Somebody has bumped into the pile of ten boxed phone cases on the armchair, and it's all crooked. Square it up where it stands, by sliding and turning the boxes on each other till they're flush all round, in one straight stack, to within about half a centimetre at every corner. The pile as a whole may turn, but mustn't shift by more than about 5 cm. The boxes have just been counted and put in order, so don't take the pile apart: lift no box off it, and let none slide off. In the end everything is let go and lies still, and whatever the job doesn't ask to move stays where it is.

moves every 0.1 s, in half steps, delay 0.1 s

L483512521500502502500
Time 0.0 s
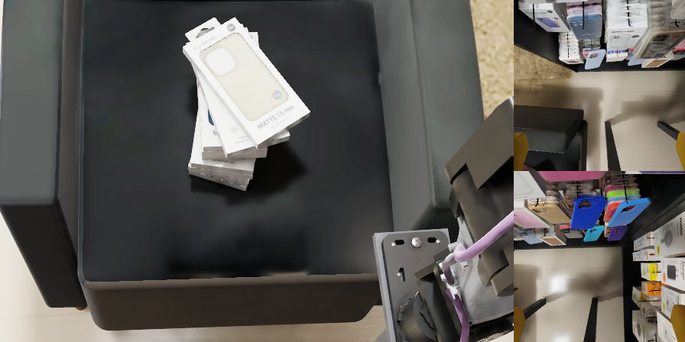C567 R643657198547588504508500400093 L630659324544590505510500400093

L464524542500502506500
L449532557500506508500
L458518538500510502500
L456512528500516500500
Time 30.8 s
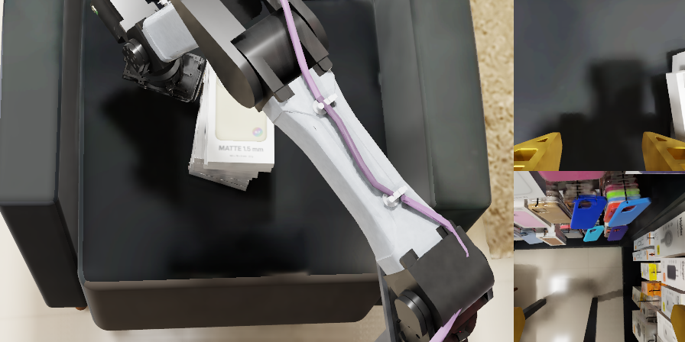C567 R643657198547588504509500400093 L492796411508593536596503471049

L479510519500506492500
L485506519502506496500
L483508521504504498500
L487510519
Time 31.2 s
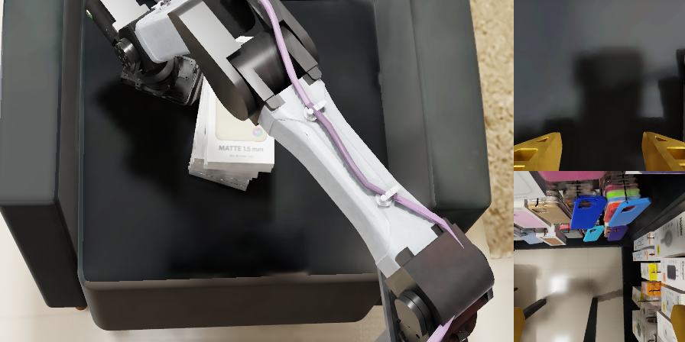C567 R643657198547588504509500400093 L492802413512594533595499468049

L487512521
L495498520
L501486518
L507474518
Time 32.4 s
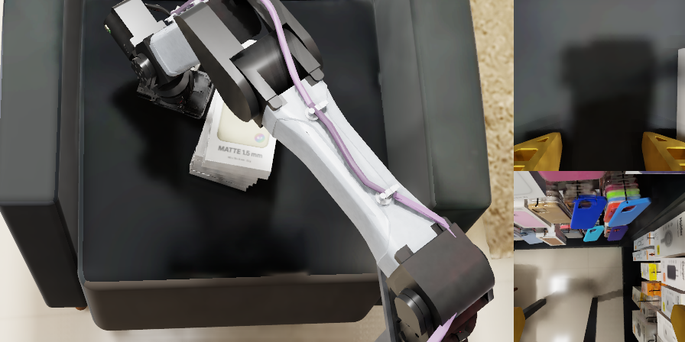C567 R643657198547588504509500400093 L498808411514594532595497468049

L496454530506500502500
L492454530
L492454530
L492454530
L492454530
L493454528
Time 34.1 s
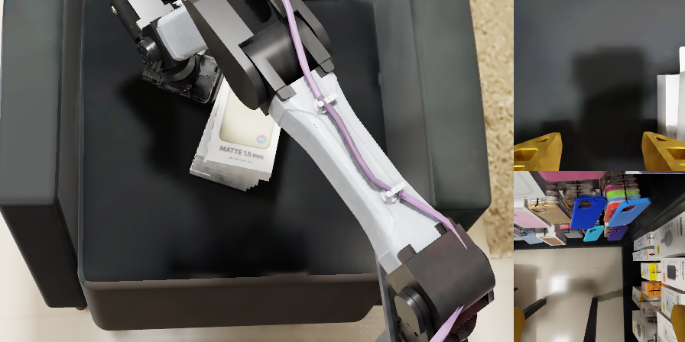C567 R643657198547588504509500400093 L499803415514593534595498467049

L496502504
hold
L500504500
L502504498
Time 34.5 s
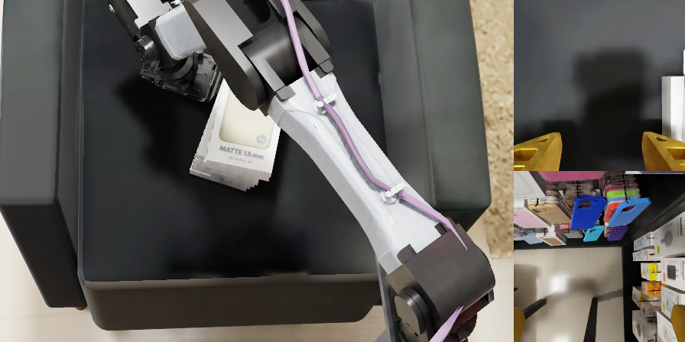C567 R643657198547588504509500400093 L498802415513593534595498468049

L502506498
L502506496
L502506496
L504506496
L504506496
L476490491500494500500
L451476485500488500500
L439468485502484502500
L433462476502480502500
L444460467502480502500
L460460466502482502500
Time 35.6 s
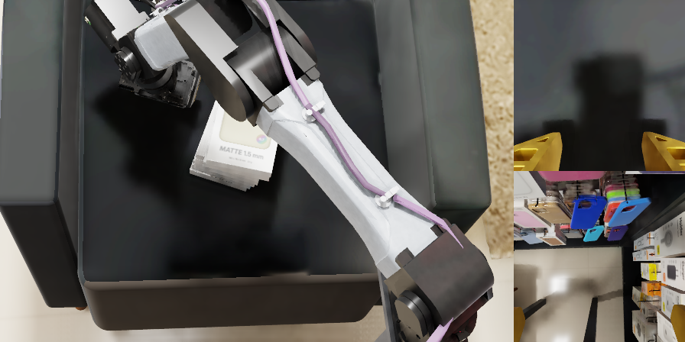C567 R643657198547588504509500400093 L490801411510593536597499475049

L470462466504482504500
L473466473506484506500
L473470475506484506500
L471470474508486508500
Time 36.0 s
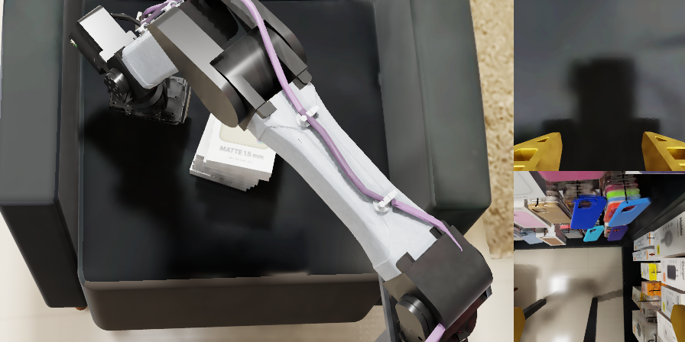C567 R643657198547588504509500400093 L487800403509593536599497483049

L469470474508484508500
L467468472508484508500
L467468476508484508500
L467468476508486508500
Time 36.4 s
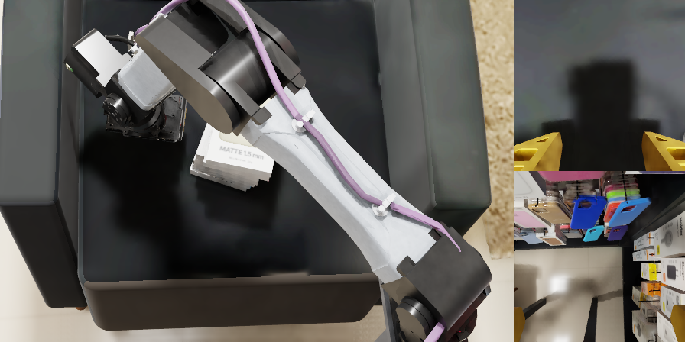C567 R643657198547588504509500400093 L486800396506593537599497490049

L469468474508486508500
L472470470506484508500
L472470468506484508500
L472470466507480510500
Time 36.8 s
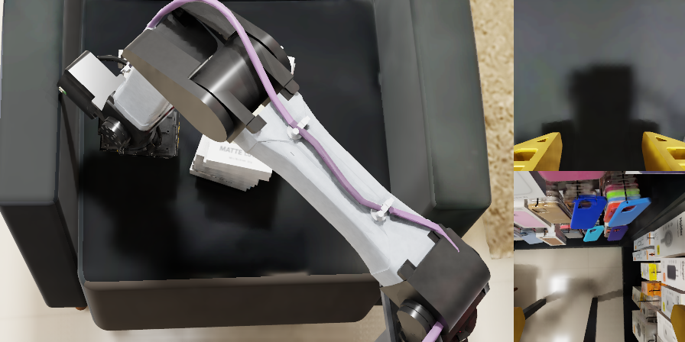C567 R643657198547588504509500400093 L484800390503592538600498497049

L470470464507478510500
L470470458507472510500
L468470458507470512500
L468470452507462512500
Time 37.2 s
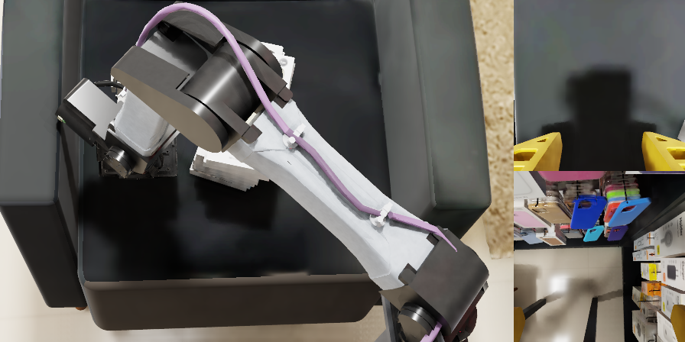C567 R643657198547588504509500400093 L483800381499592539600498508049

L469470450507458514500
L469470448507450516500
L469470448509446517500
L470468452509442518500
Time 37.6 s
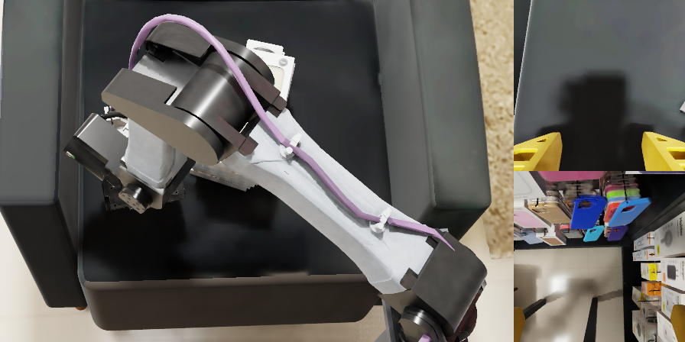C567 R643657198547588504509500400093 L484800371491591540596497527049

L468466456509440520500
L470464462509440520500
L468462464509440520500
L468462464509438520505
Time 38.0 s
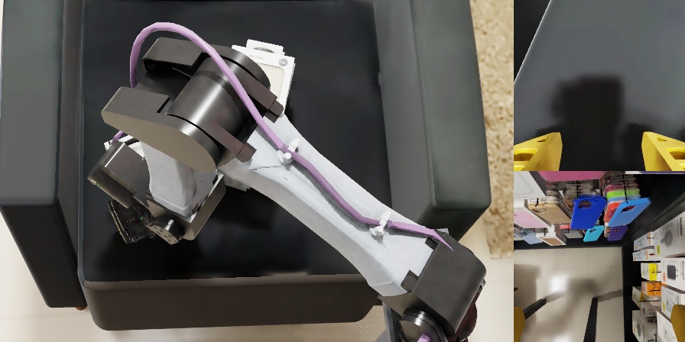C567 R643657198547588504509500400093 L486800363480591537586498551049

L470462462509436522505
L476462463509436522500
L484462463509436520500
L496464466509436520500
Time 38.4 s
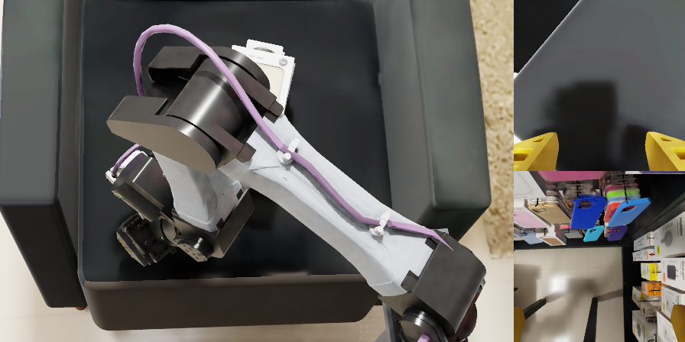C567 R643657198547588504509500400093 L488798356467589532569500572053

L508466466509436520500
L525468481507444518500
L531470488505452516500
L533476490503458514500
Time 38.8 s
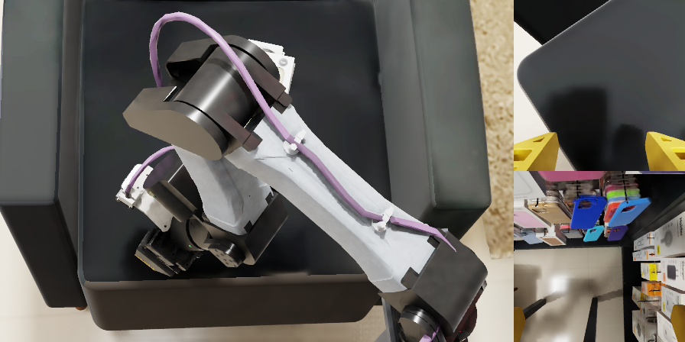C567 R643657198547588504509500400093 L492795353457586525549499587053

L517480485501466514500
L511482485501472514500
L513484483499476512500
L519488483497480510500
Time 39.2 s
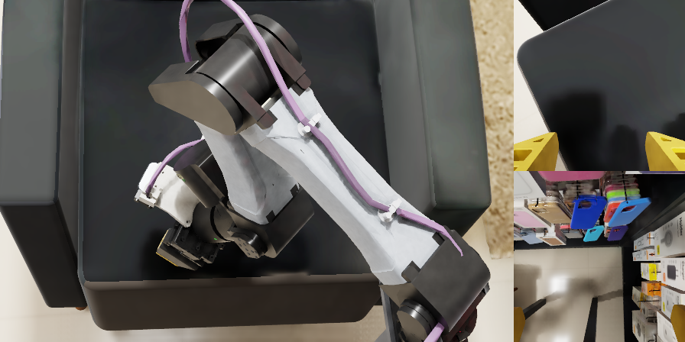C567 R643657198547588504509500400093 L496793354452585522539498592053

L523490483496484508500
L521490483496484508500
L519490481496484508500
L519490481496486508500
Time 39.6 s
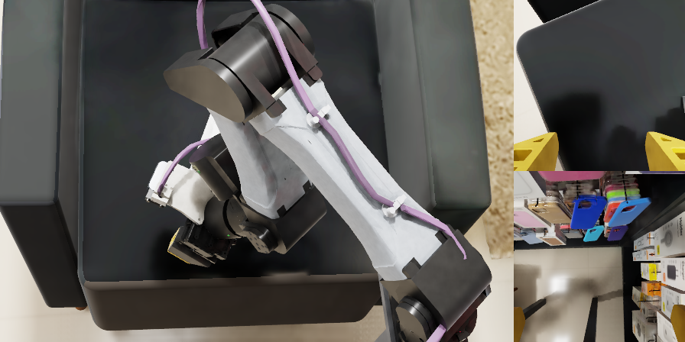C567 R643657198547588504509500400093 L499793355450584521535497594053

L517490481495486510500
L511490479495488510500
L505492478496488508500
L503492476494490508500
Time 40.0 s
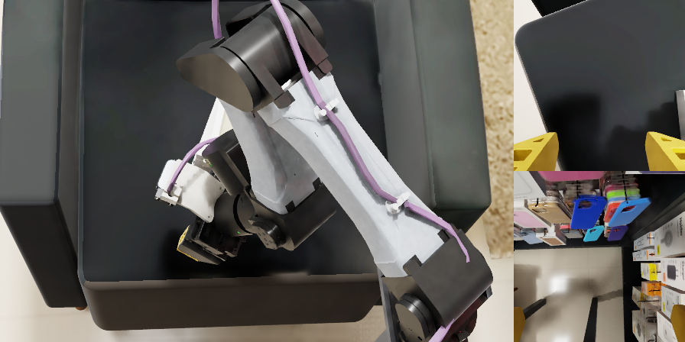C567 R643657198547588504509500400093 L501792356450584520532497595053

L501494476494492508500
L501494476494492508500
L503494478494492508500
L503496480494494506500
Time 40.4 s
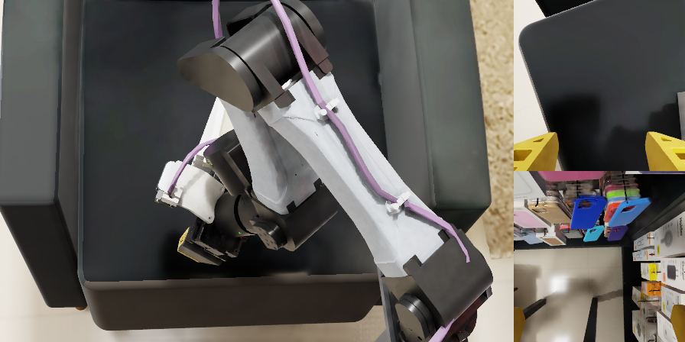C567 R643657198547588504509500400093 L501792355448584519530498595053

L503498486496496504500
L500498492
hold
hold
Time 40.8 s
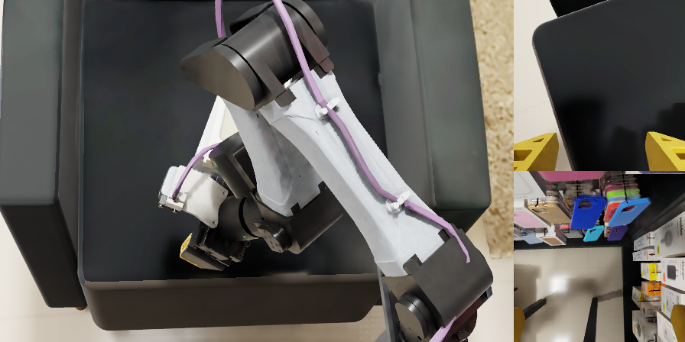C567 R643657198547588504509500400093 L502791353446583516528500596053

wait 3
L504502508
L507502514
L509502520
L507504522
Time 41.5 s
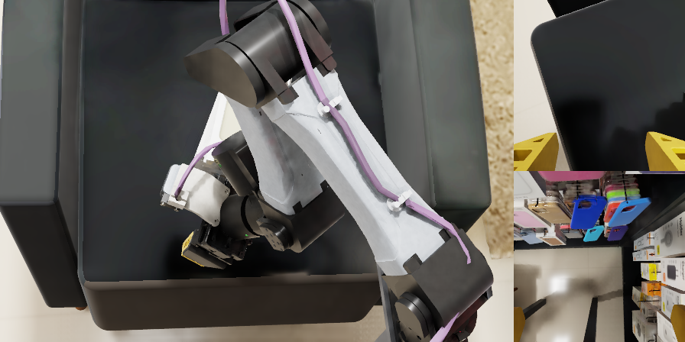C567 R643657198547588504509500400093 L502791354446582516529500596053

L503504520
L501504518
L499502516
L499500520
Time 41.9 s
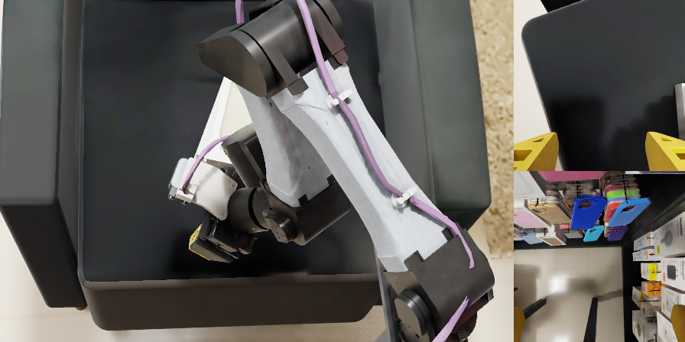C567 R643657198547588504509500400093 L505792356446583516529500596053

L499500524
L497498524
L493496522
L491496518
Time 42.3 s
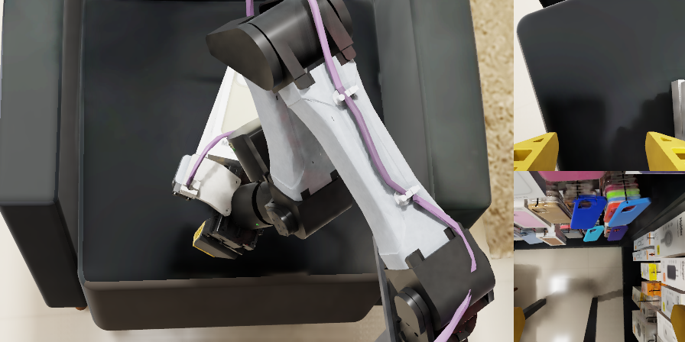C567 R643657198547588504509500400093 L506792357446583515529501596053

L489494515
L489494515
L489494515
L489492515
